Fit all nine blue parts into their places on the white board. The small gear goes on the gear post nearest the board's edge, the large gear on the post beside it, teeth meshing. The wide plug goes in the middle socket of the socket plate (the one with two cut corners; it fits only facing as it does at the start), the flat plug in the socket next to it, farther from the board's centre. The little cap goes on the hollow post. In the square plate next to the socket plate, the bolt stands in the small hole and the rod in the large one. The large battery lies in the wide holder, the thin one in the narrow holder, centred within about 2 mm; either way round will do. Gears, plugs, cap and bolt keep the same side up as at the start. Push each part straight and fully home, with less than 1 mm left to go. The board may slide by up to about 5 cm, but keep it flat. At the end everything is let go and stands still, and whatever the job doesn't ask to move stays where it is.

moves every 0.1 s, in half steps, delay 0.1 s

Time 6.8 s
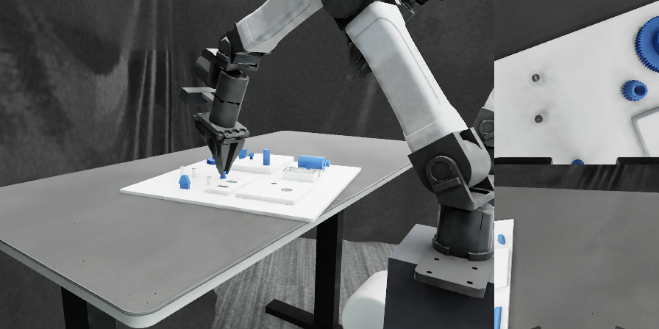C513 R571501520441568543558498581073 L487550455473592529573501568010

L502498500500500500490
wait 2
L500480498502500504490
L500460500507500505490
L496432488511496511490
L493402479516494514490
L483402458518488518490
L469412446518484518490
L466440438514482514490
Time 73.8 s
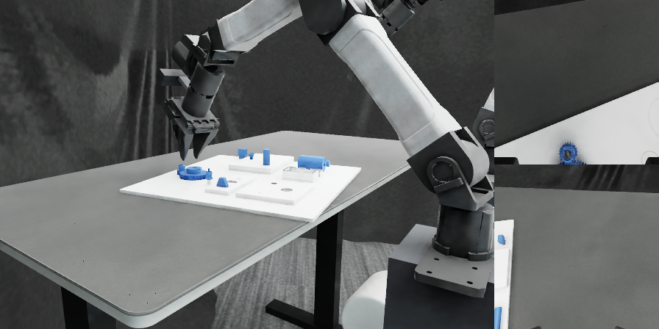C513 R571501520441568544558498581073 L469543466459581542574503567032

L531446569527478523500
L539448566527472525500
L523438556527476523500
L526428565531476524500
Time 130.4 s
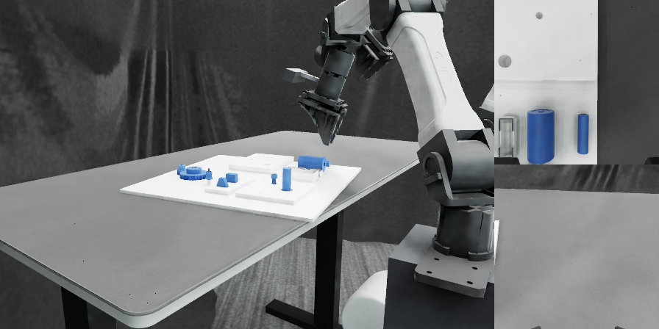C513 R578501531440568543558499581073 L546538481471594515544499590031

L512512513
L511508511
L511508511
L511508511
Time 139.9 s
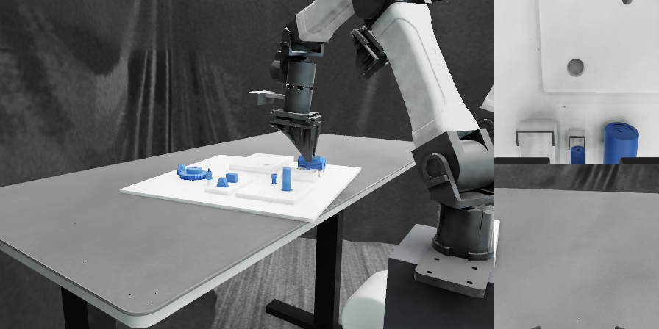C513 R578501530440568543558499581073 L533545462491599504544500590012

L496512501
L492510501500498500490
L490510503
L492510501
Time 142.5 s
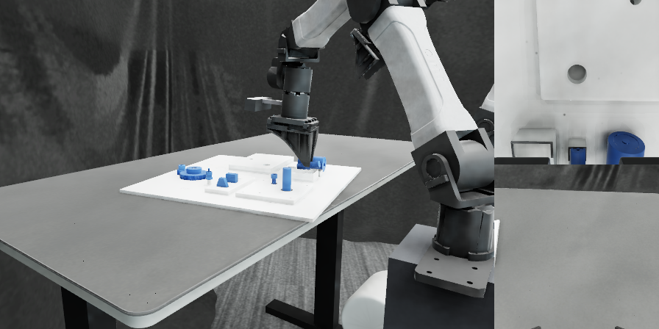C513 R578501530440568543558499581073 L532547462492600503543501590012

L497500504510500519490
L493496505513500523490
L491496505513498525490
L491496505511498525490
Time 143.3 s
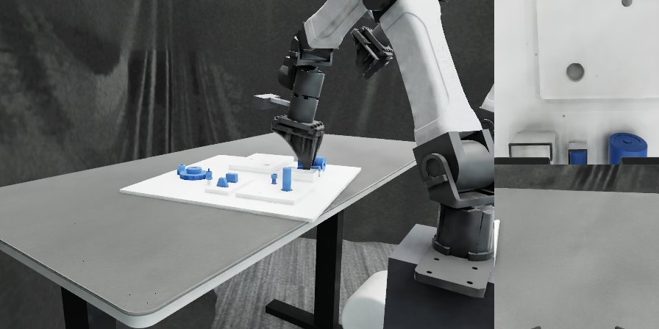C513 R578501530441568543558499581073 L533549462480597511545499589012

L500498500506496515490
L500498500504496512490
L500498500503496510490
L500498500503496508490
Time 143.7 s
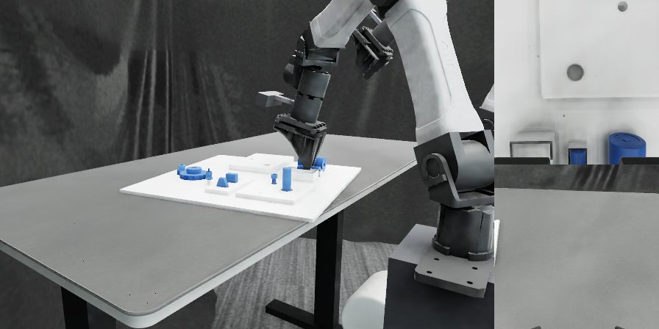C513 R578501530441568543558499581073 L533549462476596512545500589012

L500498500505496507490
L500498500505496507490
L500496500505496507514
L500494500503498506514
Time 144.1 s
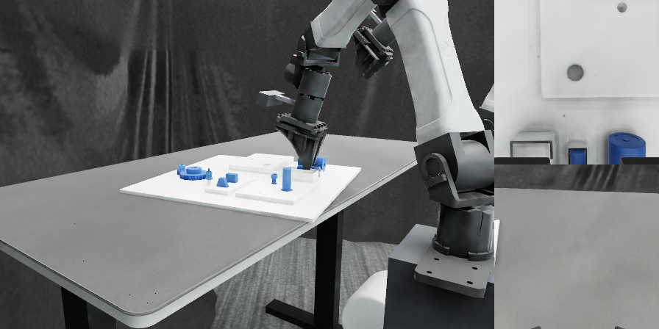C513 R578501530441568543558499581073 L533549462474596513545500589012

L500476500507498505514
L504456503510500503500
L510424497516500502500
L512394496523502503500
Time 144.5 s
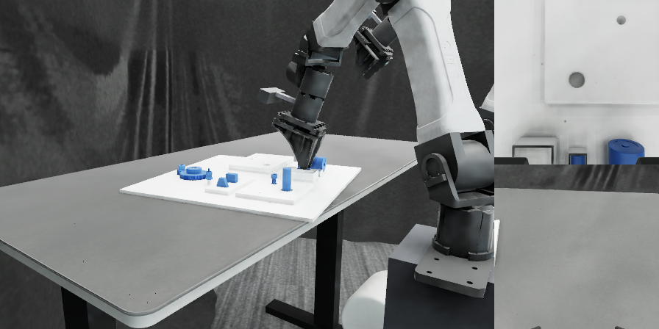C513 R578501530441568543558499581073 L531548463470594516544499590026

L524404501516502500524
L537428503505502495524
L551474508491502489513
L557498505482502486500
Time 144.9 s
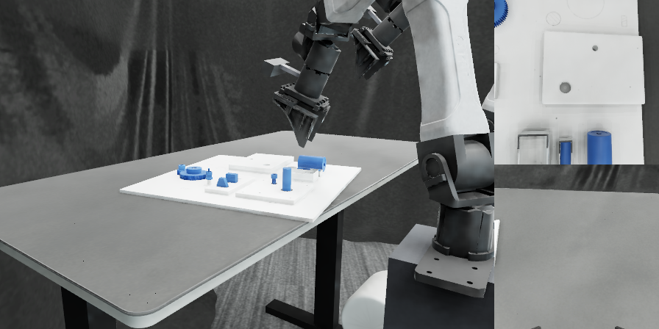C513 R578501530441568543558499581073 L532534466466590527544490589051

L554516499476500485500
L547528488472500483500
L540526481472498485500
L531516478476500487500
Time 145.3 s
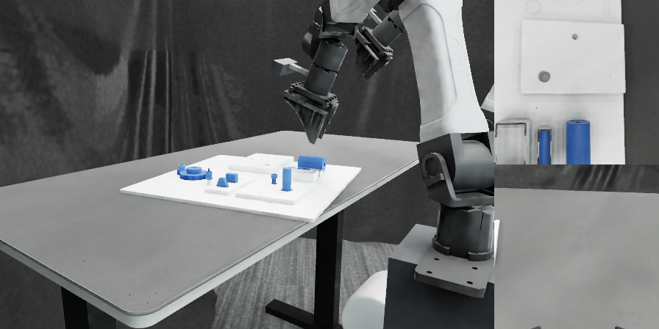C513 R578501530441568543558499581073 L538535471469592524544492589050

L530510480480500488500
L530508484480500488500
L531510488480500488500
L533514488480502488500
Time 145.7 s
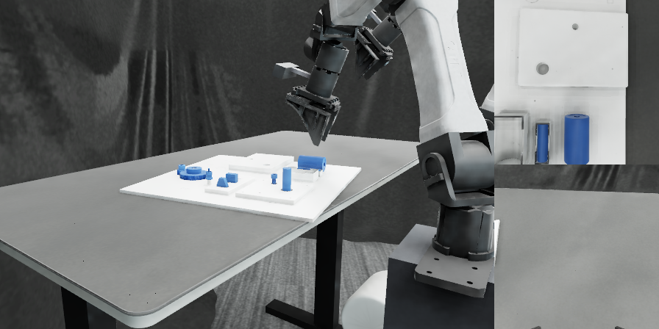C513 R578501530441568543558499581073 L540536471470593520543494590050

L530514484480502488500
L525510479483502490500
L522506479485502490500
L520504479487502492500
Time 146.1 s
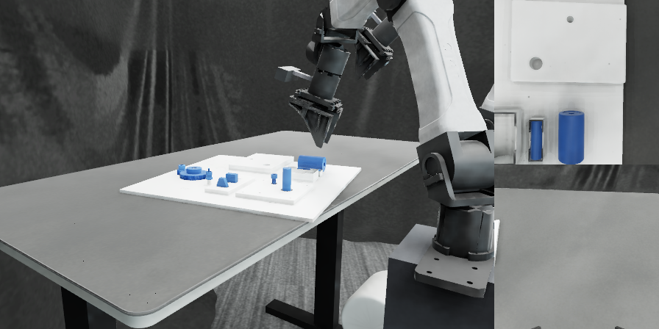C513 R578501530441568543558499581073 L542537472471594517543496590050

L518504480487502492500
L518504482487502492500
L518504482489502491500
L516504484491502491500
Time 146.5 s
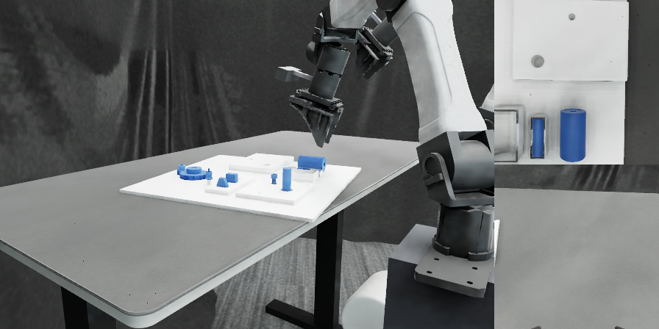C513 R578501530441568543558499581073 L542537472472595516543498590050

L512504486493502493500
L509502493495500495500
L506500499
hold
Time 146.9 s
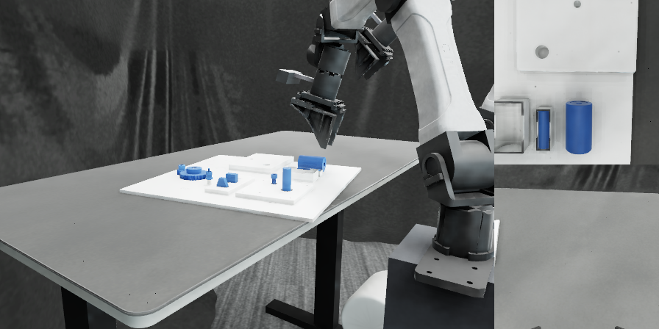C513 R578501530441568543558499581073 L543538469474596511543501590050

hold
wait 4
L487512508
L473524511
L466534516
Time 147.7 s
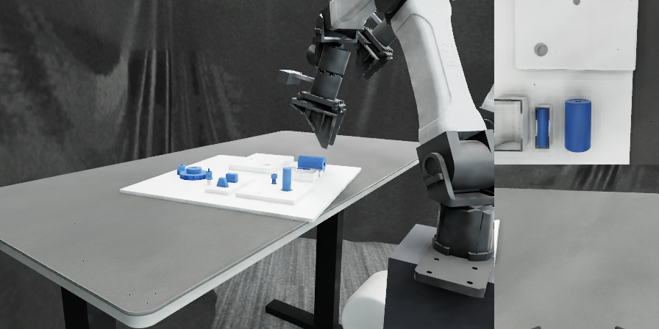C513 R578501530441568543558499581073 L544538469475596511543501590050

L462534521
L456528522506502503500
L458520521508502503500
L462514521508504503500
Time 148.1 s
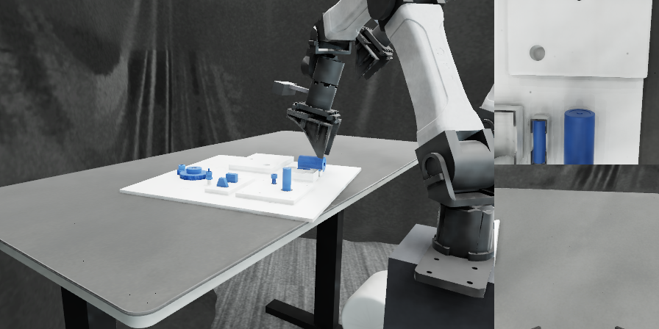C513 R578501530441568543558499581073 L541543470476597509542503591050

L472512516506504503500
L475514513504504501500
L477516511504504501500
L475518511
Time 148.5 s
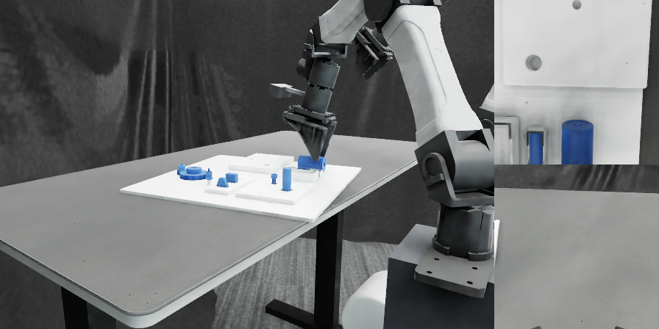C513 R578501530441568543558499581073 L540545472476597510543502590050

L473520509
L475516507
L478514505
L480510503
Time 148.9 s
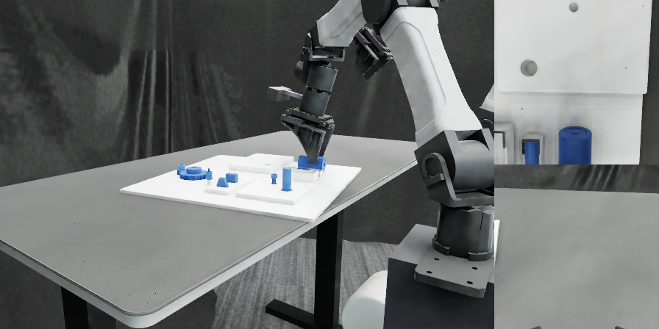C513 R578501530441568543558499581073 L539547473476596511543501590050

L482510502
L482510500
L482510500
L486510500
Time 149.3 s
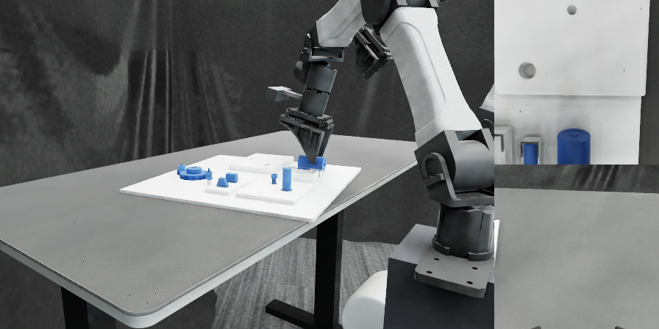C513 R578501530441568543558499581073 L538547473476596512543500590050

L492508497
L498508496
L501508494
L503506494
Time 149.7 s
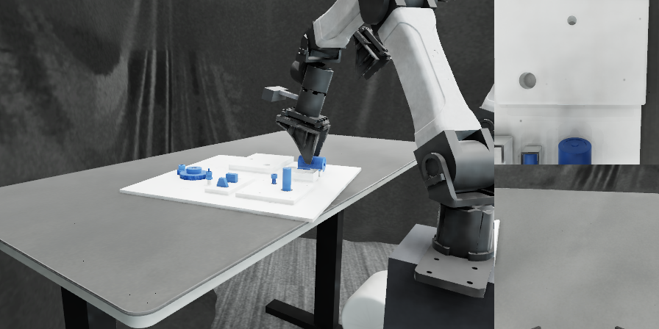C513 R578501530441568543558499581073 L536547474475596513544499590050

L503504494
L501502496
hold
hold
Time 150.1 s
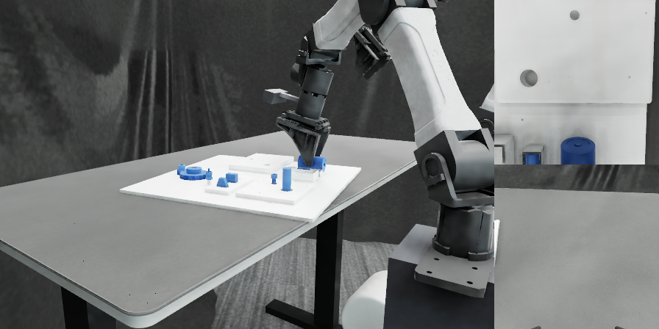C513 R578501530441568543558499581073 L536548473475596512544500590050

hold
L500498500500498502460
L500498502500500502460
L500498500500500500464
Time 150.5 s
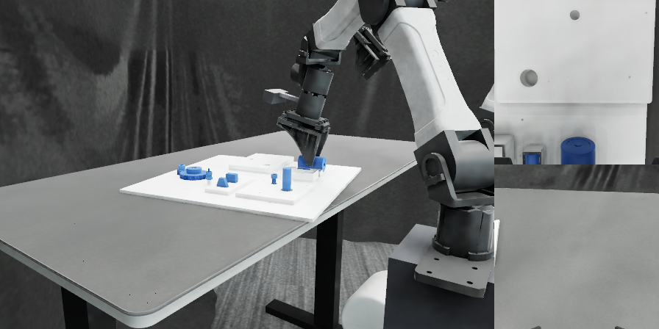C513 R578501530441568543558499581073 L536548473475596512544500590033

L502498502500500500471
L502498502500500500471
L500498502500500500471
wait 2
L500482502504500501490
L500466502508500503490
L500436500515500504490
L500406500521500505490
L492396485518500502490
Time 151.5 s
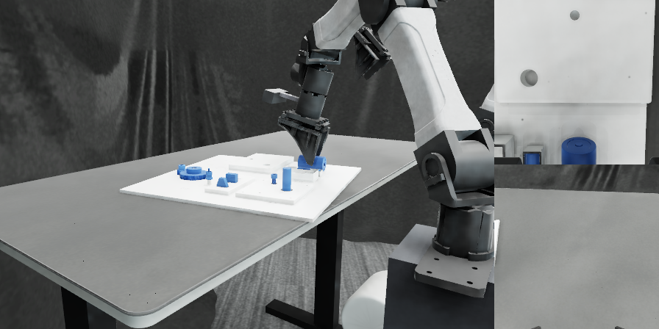C513 R578501530441568543558499581073 L536548473475596512544500590030

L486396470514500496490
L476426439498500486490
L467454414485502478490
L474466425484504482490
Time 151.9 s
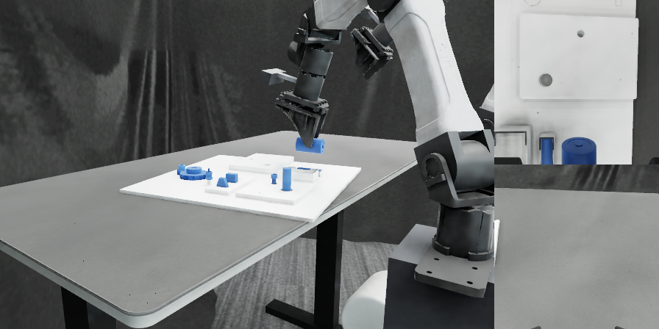C513 R578501530441568543558499581073 L534538470477596516543495590030

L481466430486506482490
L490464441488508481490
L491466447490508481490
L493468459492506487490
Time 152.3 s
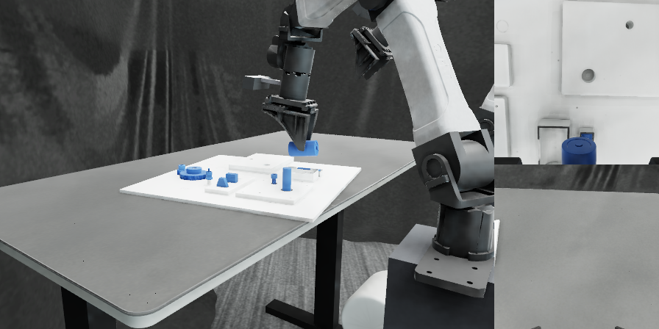C513 R578501530441568543558499581073 L529537459487599507542499591030

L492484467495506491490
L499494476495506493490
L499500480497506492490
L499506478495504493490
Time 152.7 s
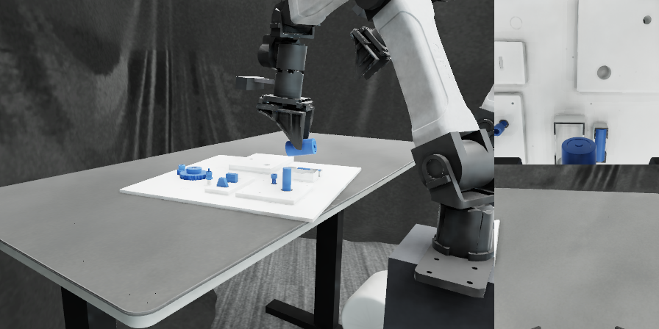C513 R578501530441568543558499581073 L528536456491599504543500590030

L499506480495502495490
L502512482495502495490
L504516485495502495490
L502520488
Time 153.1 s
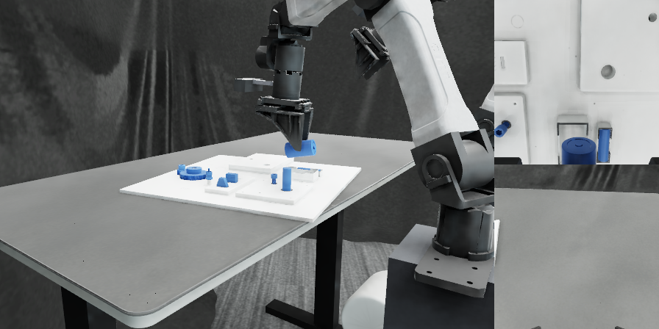C513 R578501530441568543558499581073 L527537455492600504544500590030

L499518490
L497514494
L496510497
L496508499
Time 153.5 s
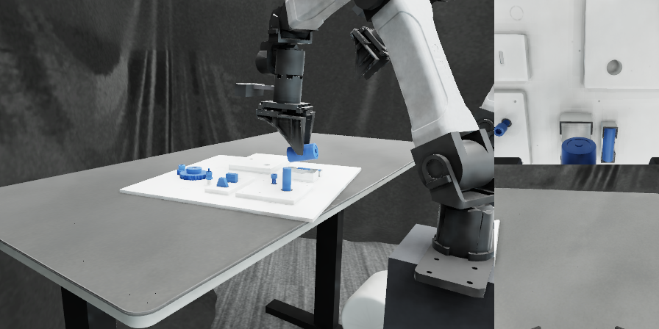C513 R578501530441568543558499581073 L528538453494600502544501590030

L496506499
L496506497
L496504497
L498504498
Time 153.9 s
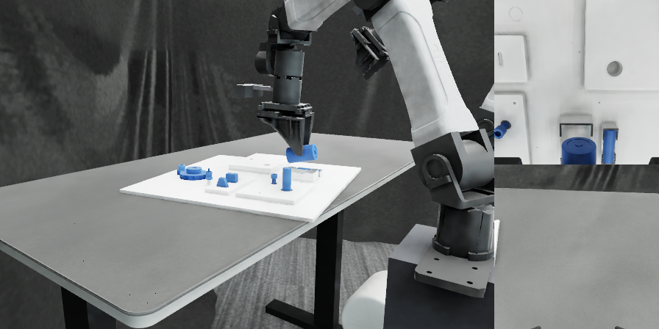C513 R578501530441568543558499581073 L528539453494600502544501590030

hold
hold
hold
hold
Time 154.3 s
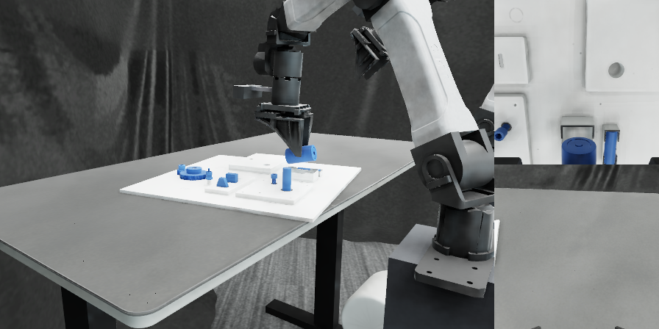C513 R578501530441568543558499581073 L527539453494600503544500590030

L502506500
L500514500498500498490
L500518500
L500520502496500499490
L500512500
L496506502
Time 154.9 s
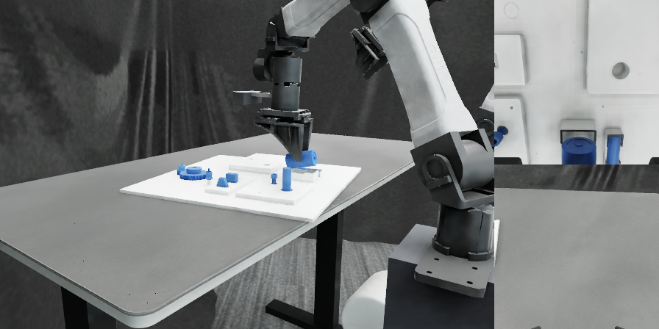C513 R578501530441568543558499581073 L527542453495600501544502590030

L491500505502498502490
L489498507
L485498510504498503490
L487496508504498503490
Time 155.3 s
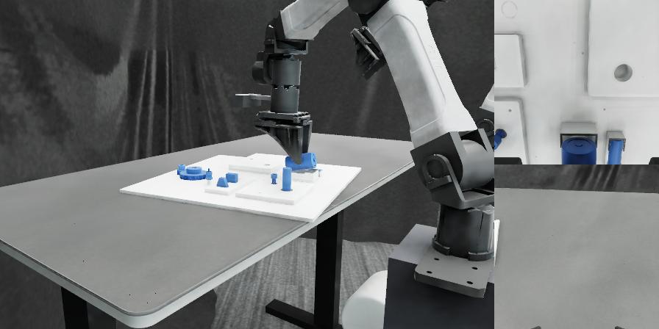C513 R578501530441568543558499581073 L527543453496600500544502590030

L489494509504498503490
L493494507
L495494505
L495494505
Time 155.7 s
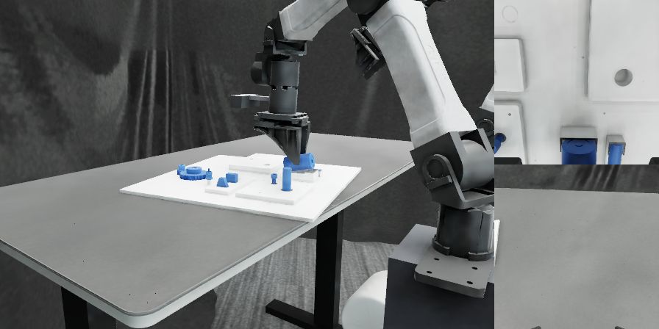C513 R578501530441568543558499581073 L526544453495600501544501590030

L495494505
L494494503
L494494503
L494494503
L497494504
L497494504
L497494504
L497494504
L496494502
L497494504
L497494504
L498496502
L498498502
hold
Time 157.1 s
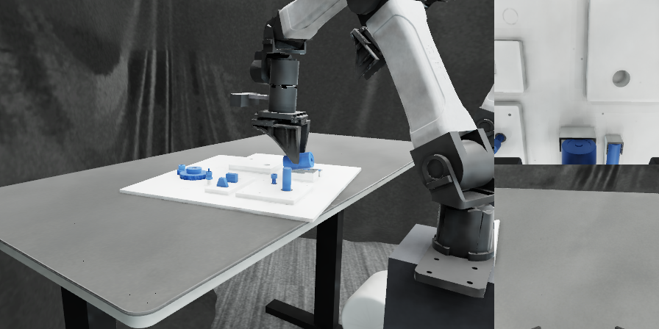C513 R578501530441568543558499581073 L526543454495600502544501590030

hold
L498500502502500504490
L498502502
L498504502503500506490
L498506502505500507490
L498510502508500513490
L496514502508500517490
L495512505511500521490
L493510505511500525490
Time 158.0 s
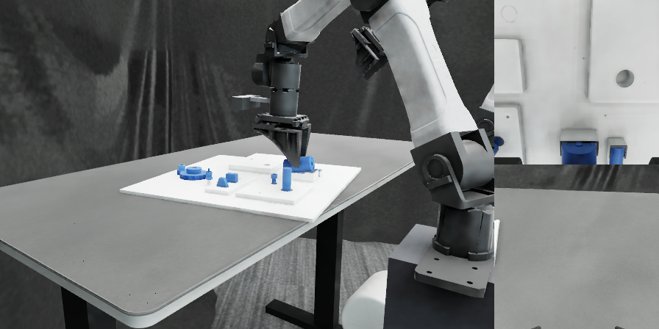C513 R578501530441568543558499581073 L526545453494600503544500590030

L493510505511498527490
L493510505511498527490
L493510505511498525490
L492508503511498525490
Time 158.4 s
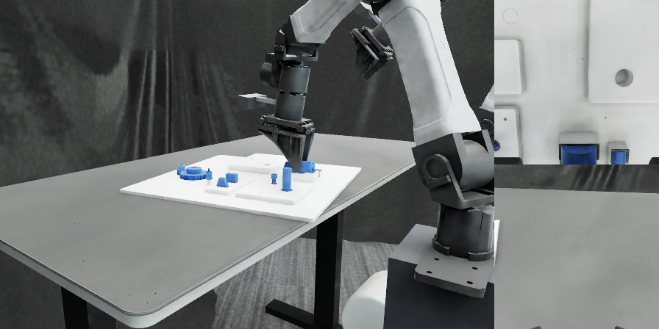C513 R578501530441568543558499581073 L527547453485599508544499590029

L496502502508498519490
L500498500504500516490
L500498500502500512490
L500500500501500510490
